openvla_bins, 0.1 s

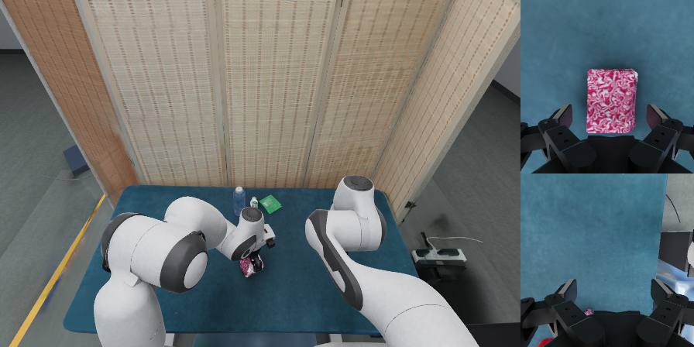R 239 251 882, 0 70 71, 2 71 -70, 85. L -38 362 1119, -3 70 72, 44 65 -62, 85. Camera 1100, 2 -71 -71

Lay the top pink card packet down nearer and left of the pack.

128 128 128 128 128 128 255 128 129 129 128 128 128 255
